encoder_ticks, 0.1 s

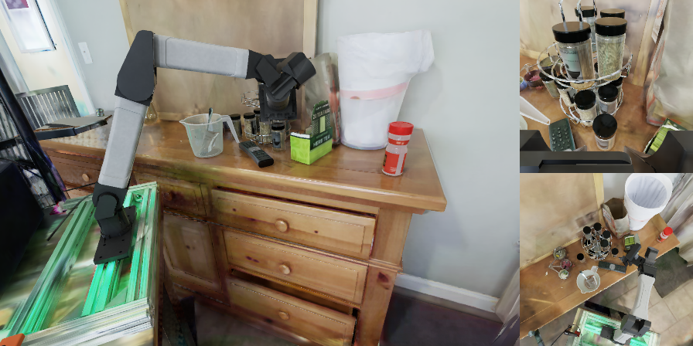R joints -2 118 105 -43 -58 -51, 486 110 115, 32 84 -43, 93 -36 0, 50. Camera 207 -587 340, 25 85 -47, 95 -32 -7
2026,3392,3245,1562,1383,1468,50

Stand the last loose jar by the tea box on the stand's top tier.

2015,3407,3256,1540,1357,1443,50
